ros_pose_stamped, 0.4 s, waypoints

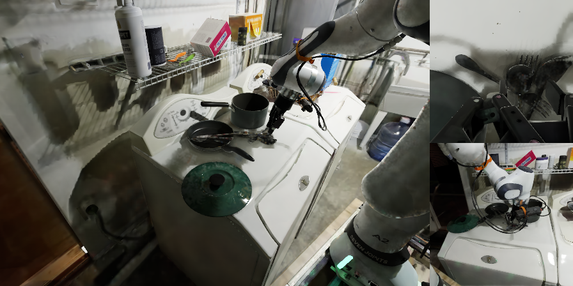R 501 -155 49, 17 21 -96, -75 66 1, 46. Camera 18 532 547, 64 -49 -59, -60 -80 2
pose: {position: {x: 0.5012, y: -0.1545, z: 0.0492}, orientation: {x: -0.405, y: 0.904, z: 0.062, w: 0.124}}
gripper: {position: 0.0455}

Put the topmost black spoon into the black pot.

pose: {position: {x: 0.5126, y: -0.1505, z: 0.0209}, orientation: {x: -0.412, y: 0.901, z: 0.060, w: 0.126}}
gripper: {position: 0.0458}
